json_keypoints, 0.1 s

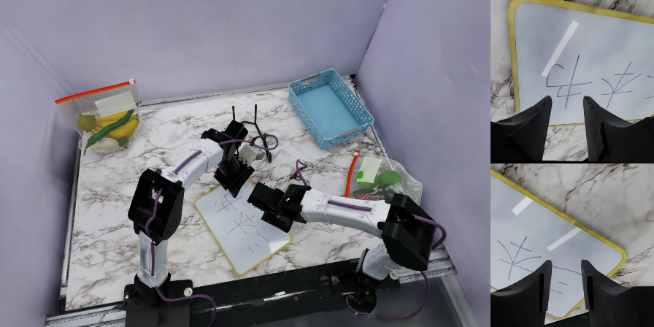R 183 -56 60, 36 -4 -93, -50 -85 -15, 35. L 296 70 60, -5 -25 -97, -76 -62 21, 39. Camera -105 48 971, 48 -3 -88, -8 -100 -1
{"right": {"points": [140.0, -50.9, 172.3, 197.0, -32.7, 64.6, 169.5, -79.9, 56.3]}, "left": {"points": [302.5, 101.0, 175.6, 273.6, 52.1, 65.8, 318.6, 88.7, 53.7]}}

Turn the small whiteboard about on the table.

{"right": {"points": [163.3, -58.4, 175.5, 205.7, -26.2, 65.0, 192.7, -75.1, 57.6]}, "left": {"points": [283.4, 114.9, 172.3, 276.7, 62.7, 61.3, 307.1, 105.3, 52.1]}}
